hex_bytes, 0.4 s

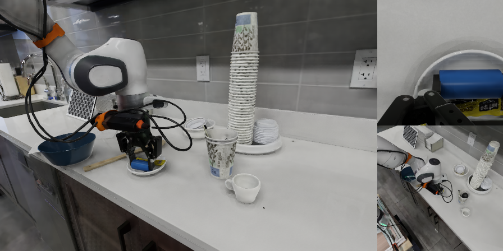R -153 306 550, 0 100 0, -91 0 40, 61. Camera 332, -2 33 95, 100 5 0

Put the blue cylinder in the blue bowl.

7FE8017FA8048077FEC2C
